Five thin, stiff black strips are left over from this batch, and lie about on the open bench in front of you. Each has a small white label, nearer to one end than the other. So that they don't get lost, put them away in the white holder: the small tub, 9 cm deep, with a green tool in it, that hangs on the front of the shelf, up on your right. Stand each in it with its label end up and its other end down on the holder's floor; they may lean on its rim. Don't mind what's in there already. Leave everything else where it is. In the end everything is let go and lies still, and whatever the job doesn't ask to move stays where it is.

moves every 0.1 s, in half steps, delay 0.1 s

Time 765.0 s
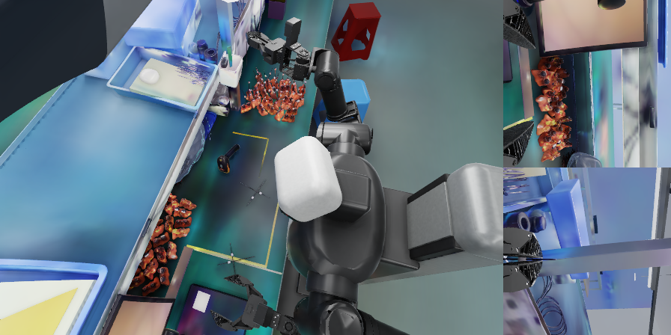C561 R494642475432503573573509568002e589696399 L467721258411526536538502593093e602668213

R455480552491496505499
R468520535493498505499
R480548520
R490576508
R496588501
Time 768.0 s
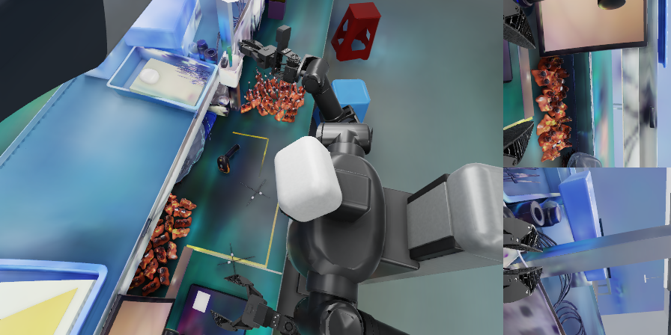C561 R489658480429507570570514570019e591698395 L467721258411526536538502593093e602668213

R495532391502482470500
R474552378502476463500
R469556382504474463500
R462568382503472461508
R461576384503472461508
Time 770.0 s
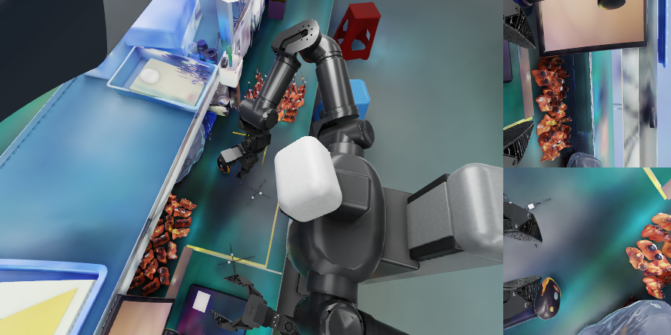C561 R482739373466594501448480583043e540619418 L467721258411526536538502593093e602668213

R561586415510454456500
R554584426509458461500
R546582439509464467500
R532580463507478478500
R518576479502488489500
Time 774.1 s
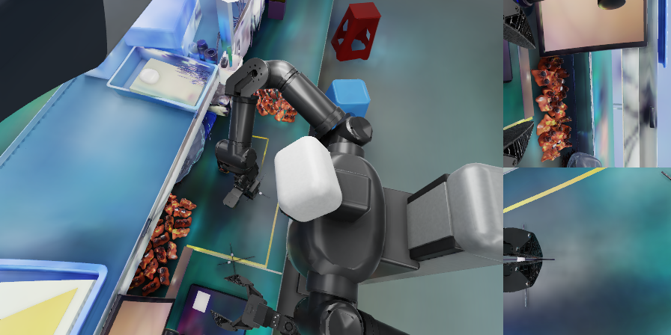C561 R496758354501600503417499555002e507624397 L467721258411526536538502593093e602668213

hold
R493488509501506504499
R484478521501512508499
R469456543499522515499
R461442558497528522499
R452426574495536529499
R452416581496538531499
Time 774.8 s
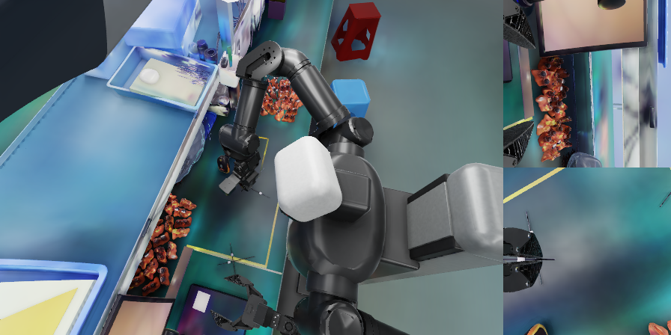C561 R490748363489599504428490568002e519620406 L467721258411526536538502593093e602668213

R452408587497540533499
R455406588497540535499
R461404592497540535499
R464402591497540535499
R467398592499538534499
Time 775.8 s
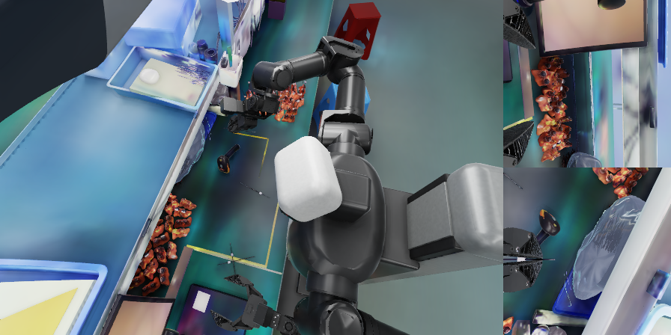C561 R475702411445579527499466594002e577646426 L467721258411526536538502593093e602668213

R502394595496532537499e534574477
R512396600498530537499e535550479
R522400603498530537499
R523400602498530537499
R526400603499530539499
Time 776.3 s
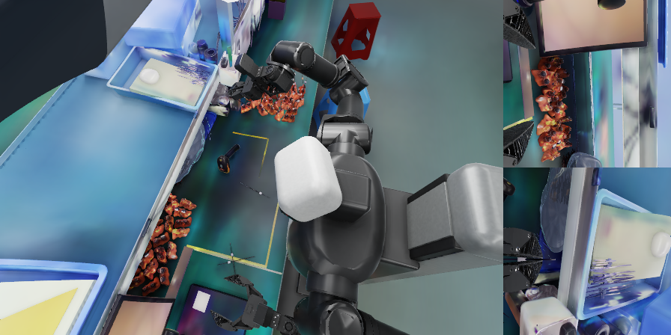C561 R477676434432559543534473590002e585666421 L467721258411526536538502593093e602668213

R526398603499528539499
R523404602497526539499e518520485
R522404603498524541499e519512489
R521420596498522537499
R515428590497520535499
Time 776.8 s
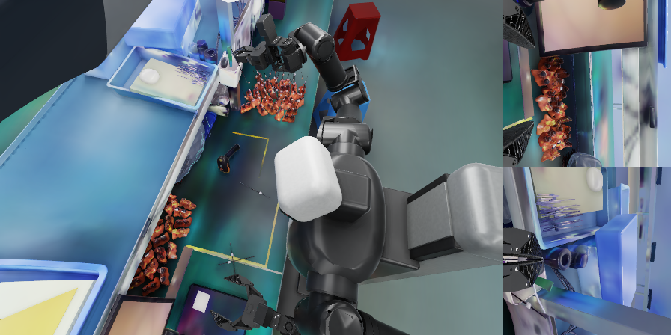C561 R483652460428536559560490579002e587674417 L467721258411526536538502593093e602668213

R507432580497518535499
R503440573499516534499
R499468556499510526499e496520489
R496490542499508522499e502522487
R497528527500504511499
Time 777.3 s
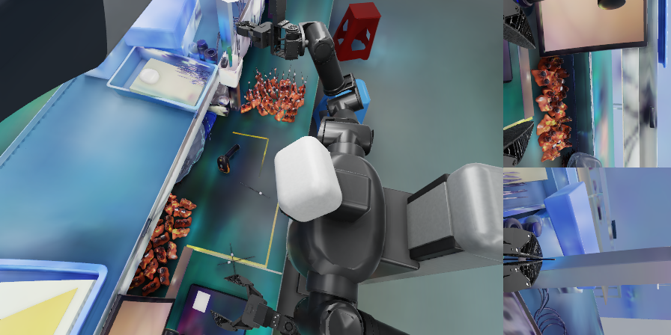C561 R485638479430516569571509570002e585680414 L467721258411526536538502593093e602668213

R495560510498500505499
R499572503
R499578498
R497576499
R497574499
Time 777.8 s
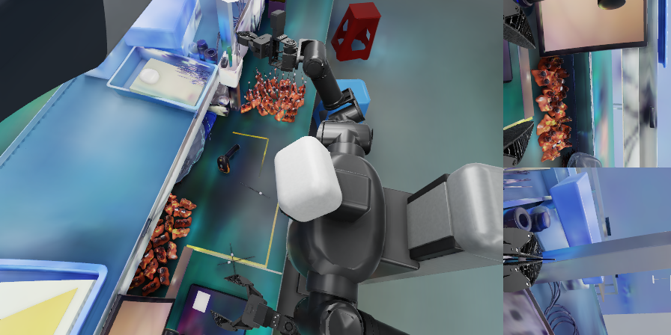C561 R485653482430513570571513569002e588690405 L467721258411526536538502593093e602668213

R497562499
R499554496
R497536497
R497528497
R497512499500500500519
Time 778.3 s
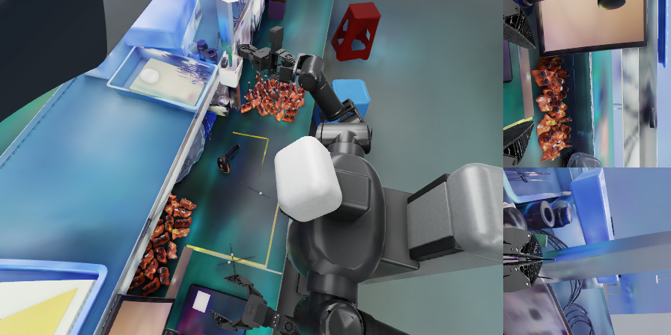C561 R484664482430513570571513569002e591695399 L467721258411526536538502593093e602668213

R499508498499500498519
R499500498500500500516
R499500498500500500506
hold
hold
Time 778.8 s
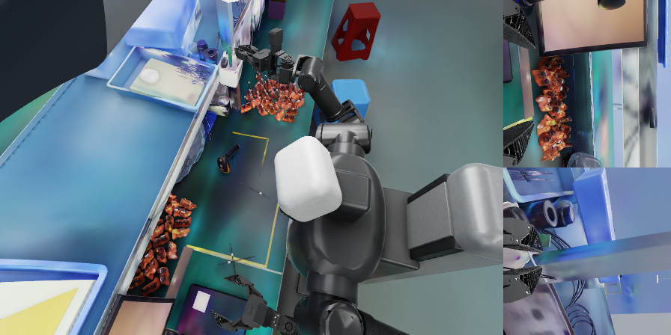C561 R484665482430513570572513569019e592695399 L467721258411526536538502593093e602668213

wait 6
R501490502
R501480502
R507462502
R514454497
R522460473505494496500
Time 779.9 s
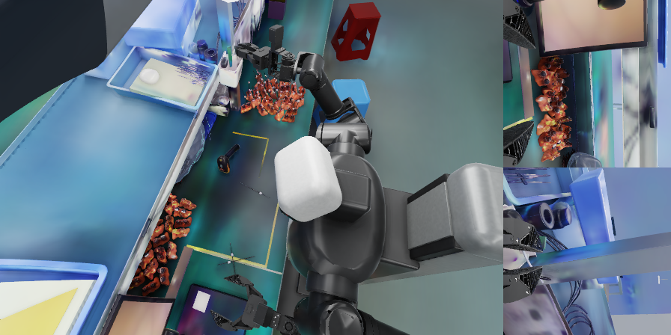C561 R485662482430515570571513569019e592694400 L467721258411526536538502593093e602668213

R529470449507488491500
R515502423512476479500
R498524405515468471500
R482544396517462464500
R474550397521458463500
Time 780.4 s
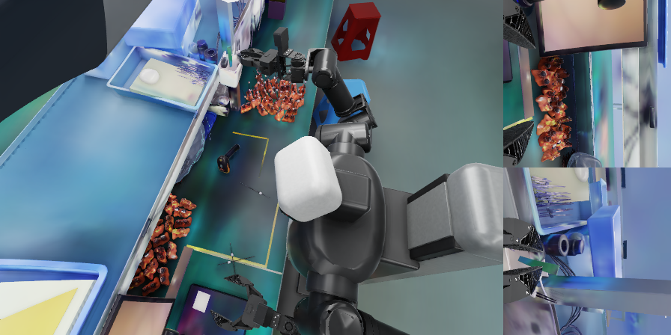C561 R487662463420521556557496582019e599689400 L467721258411526536538502593093e602668213

R470558396520456461500
R470564396518456460500
R468566399518454460508
R469572401518454460508
R472578402518454460510
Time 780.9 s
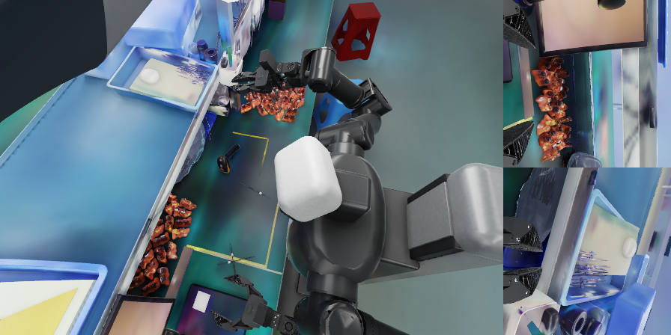C561 R479676437414543527514469594023e606675406 L467721258411526536538502593093e602668213

R473578401518452460506
R479580404518450460507
R481582405520450461505
R489586410521448463507
R496586410519446464505
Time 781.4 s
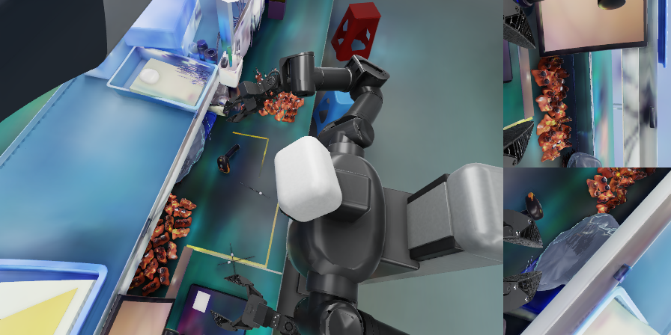C561 R472695413427568501462458582033e599657418 L467721258411526536538502593093e602668213

R505586418519446464507
R511584422520444465505
R520584429521442469507
R529584432520442472505
R539582437518440474500
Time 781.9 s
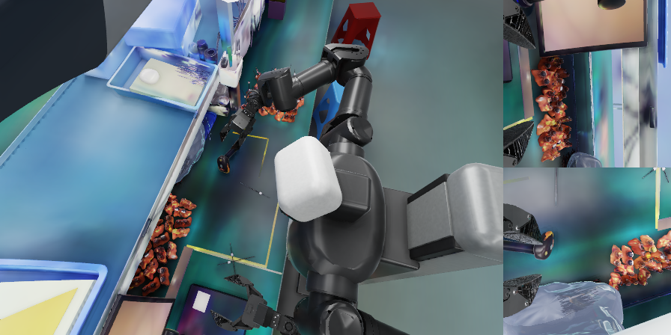C561 R474715392453587485417463542042e582645425 L467721258411526536538502593093e602668213

R544578440519438476500
R553578447519438481500
R559574450517438481500
R567574455515438482500
R566570458516436484500
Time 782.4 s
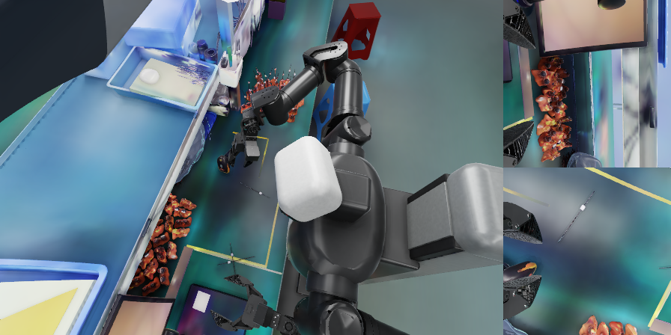C561 R486733377480596481404476484044e571644427 L467721258411526536538502593093e602668213

R571570462516436484500
R574566463514436486500
R575564467512436487500
R575564467512436487500
R567568474511444490500
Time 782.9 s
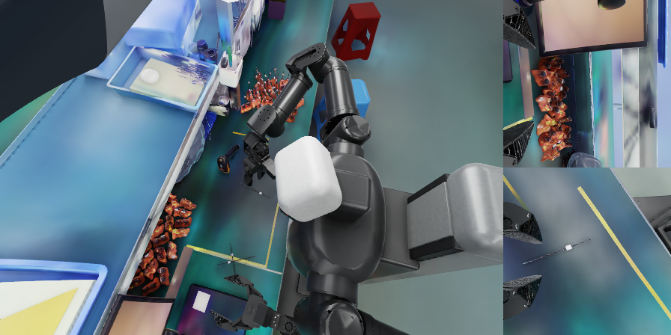C561 R505751365502599488432493427044e556644427 L467721258411526536538502593093e602668213

R562572476509450490500
R541572485506470494500
R525570491503486497500
R513556500
R509540501
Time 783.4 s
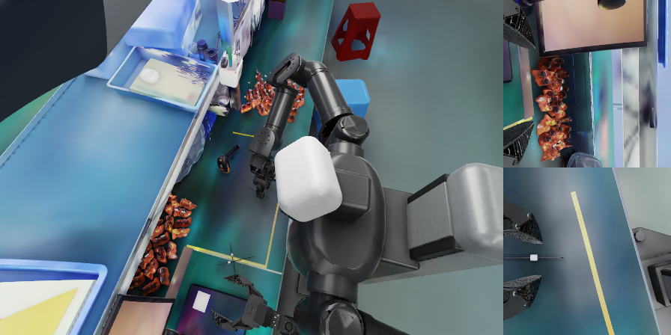C561 R514766361508599493451498413044e543647424 L467721258411526536538502593093e602668213

R501520502
R499506503
R495500504
R495500504
R495500504
R495500504
R497500503
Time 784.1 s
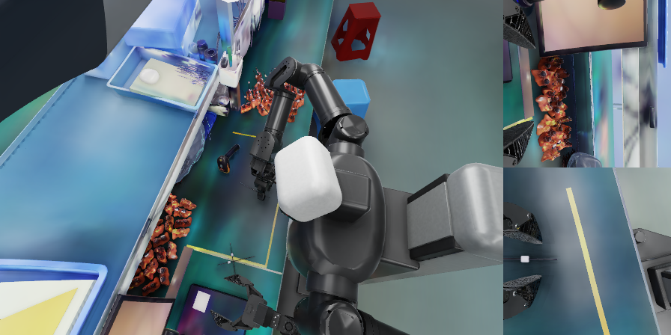C561 R515770361509599494451499413044e540649423 L467721258411526536538502593093e602668213

hold
hold
hold
R500506500500500500479
R502510499500500500479
R504516499500500500479
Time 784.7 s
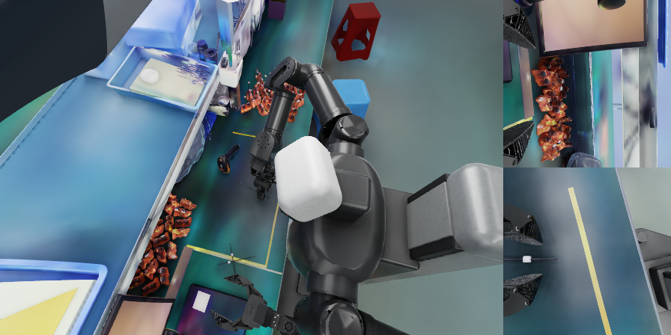C561 R515771361508599494451499413034e540649423 L467721258411526536538502593093e602668213

R506520498500500500489
R506516498500500500495
R506510498
R501506497500500500481
R501502497500500500481
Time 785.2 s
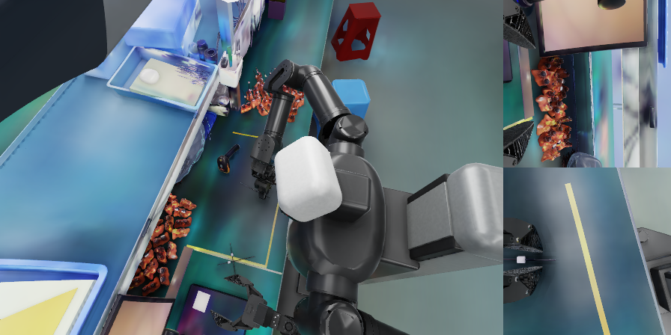C561 R515774361508599494451499413016e539651422 L467721258411526536538502593093e602668213

R501502497499500498488
hold
hold
hold
R500484500
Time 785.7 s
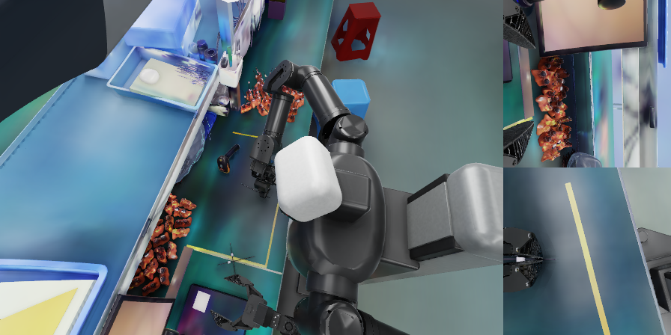C561 R515774361509599494451499413002e539650422 L467721258411526536538502593093e602668213

R500470500
R498442501
R498424501
R493432498
R493450498
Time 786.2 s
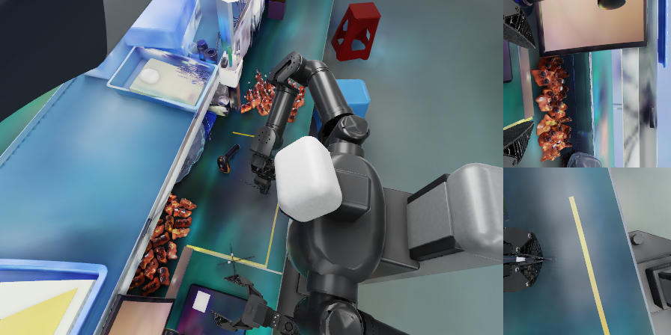C561 R515763362509599494451499413002e544646424 L467721258411526536538502593093e602668213

R497474499
R497490499
hold
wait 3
R490488501501508502499
R479478505499518503499
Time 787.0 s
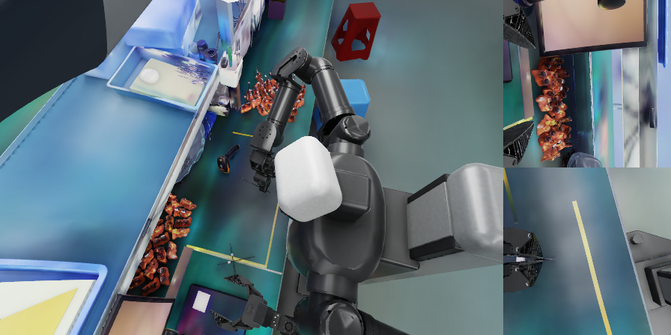C561 R514758362509599494450499413002e547643425 L467721258411526536538502593093e602668213

R458458513498532505499
R443444520496542508499
R426428526496552512499
R420418531495558515499
R418408533493560515499
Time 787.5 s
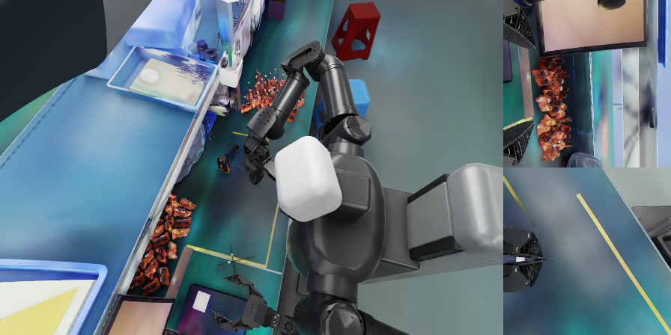C561 R502745366500599489423493436002e557641427 L467721258411526536538502593093e602668213

R420406537491560516499
R421402541490560519499
R426400543488558519499
R432400547486558522499
R436398552485558524499
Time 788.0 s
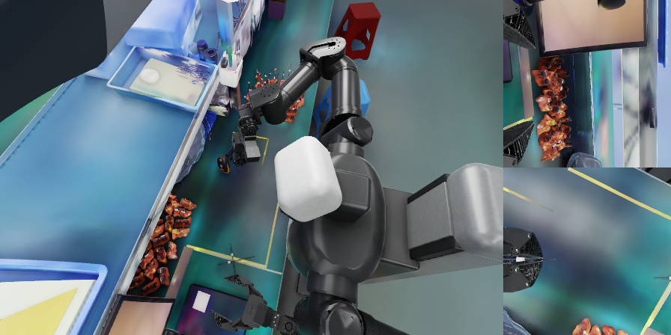C561 R484722377480597485403478487002e569640427 L467721258411526536538502593093e602668213

R446396557482556526499
R452396562480556528499
R460398567482554532499
R469398568480552535499
R480398575479550535499
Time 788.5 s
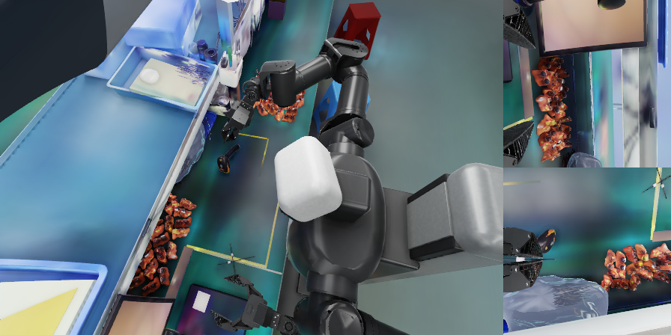C561 R473697392451586487418459540002e581644426 L467721258411526536538502593093e602668213

R486398581477550538499
R495400587479548542499
R502404589481546543499
R509406592481546543499
R514408593480544545499
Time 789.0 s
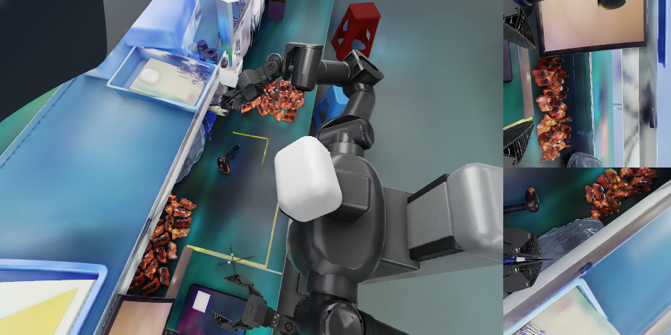C561 R471673414422563500460449576002e595659419 L467721258411526536538502593093e602668213

R518410598480542545499
R521416601480542545499e509570465
R522420605482542545499
R525426606482542545499
R525432606480542545499
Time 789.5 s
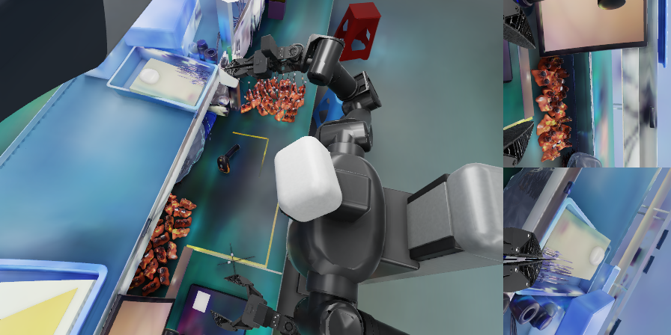C561 R476652439408530526511457590002e597677411 L467721258411526536538502593093e602668213

R526440603477542544499
R523448600477540542499
R519454595476538540499
R516468588475536537499
R514474582474534535499e432530492
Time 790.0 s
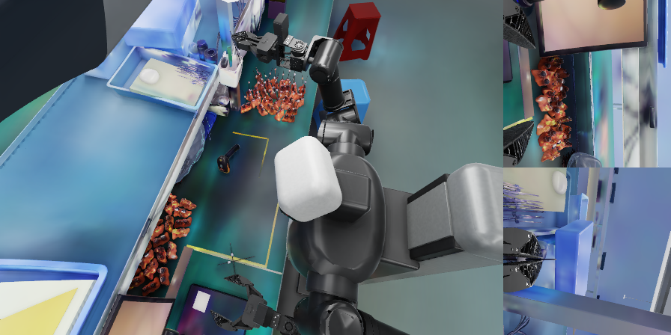C561 R483638467419504559558490581002e582692405 L467721258411526536538502593093e602668213

R508494565478528529499e450526486
R505512556483522523499
R501542534488514513499
R500562519494506506499
R498580507
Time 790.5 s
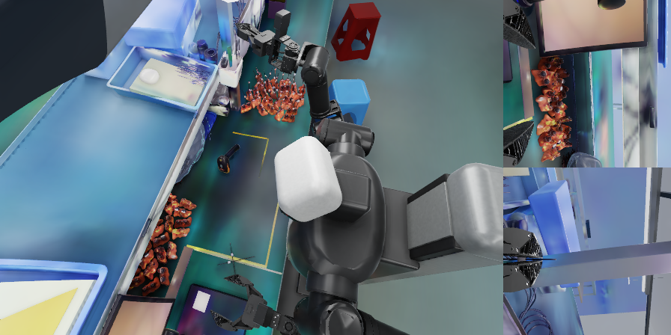C561 R485640479430498572571512570002e574699401 L467721258411526536538502593093e602668213

R499588503
R499584498
R499580498
R498570501
R499562503
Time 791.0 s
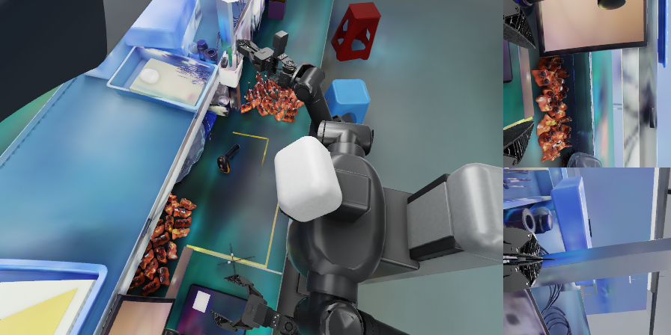C561 R485659480430497572571512569002e582706388 L467721258411526536538502593093e602668213

R501544502
R500534500
R500518500497502499519
R500510500497500499519
R500504500499500498516
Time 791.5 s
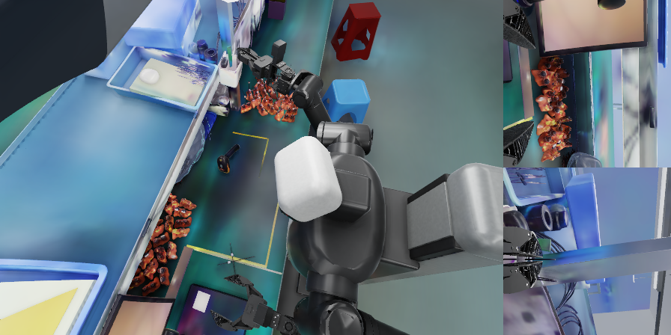C561 R485665480431499572571513569009e584707384 L467721258411526536538502593093e602668213

R500502500500500500506
hold
hold
hold
hold
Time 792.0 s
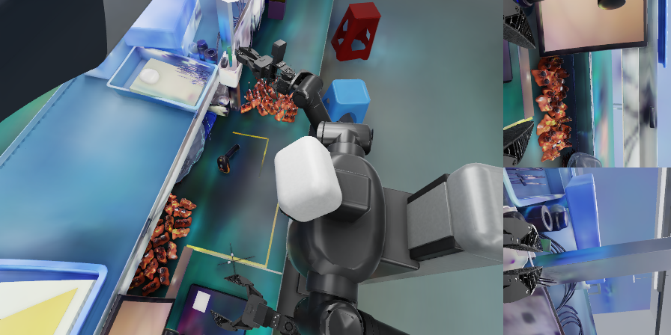C561 R485665480430499572571513569019e584707385 L467721258411526536538502593093e602668213

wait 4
R501490502
R501480504
R506460500
R513450493
R521458465498500501500
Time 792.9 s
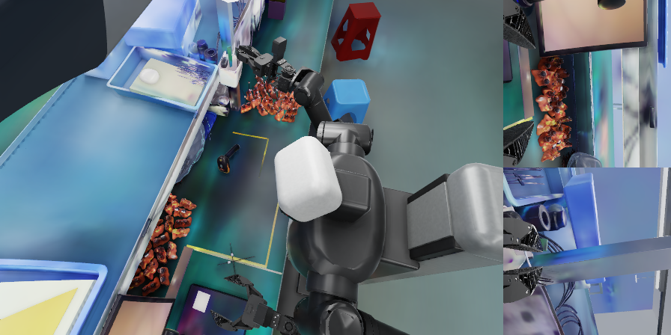C561 R486661479430500572571513569019e583707385 L467721258411526536538502593093e602668213

R526474442496498499500
R507506413489496500500
R490534395482496498500
R468554380474494499500
R462556380471492497500
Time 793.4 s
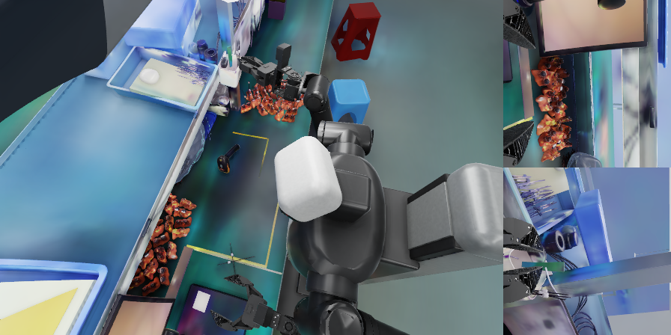C561 R487665461429510570570519568019e580710380 L467721258411526536538502593093e602668213

R457560377471490495505
R458558381471492495505e482514462
R457564379466490495508e503508471
R458578377464488489506
R459578379462488488508
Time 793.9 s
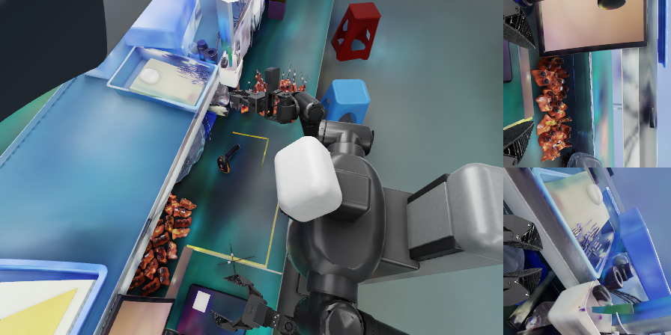C561 R477685428427536558568536564026e573715368 L467721258411526536538502593093e602668213

R458574377462488488505e511502483
R463574377462488488507e525498493
R468584373462486482505
R472582374460486482507
R472576372458488483505e504502486
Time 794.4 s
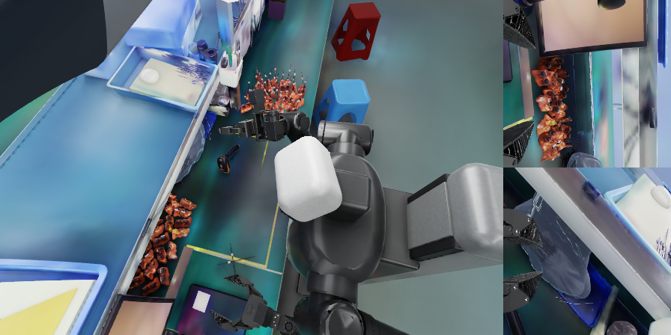C561 R469703401428559537568547556034e573716363 L467721258411526536538502593093e602668213

R476574373457490481507e519496510
R484580370460488478505
R492578369462490477505
R498578369463490475500
R505576365466490470500e483462621
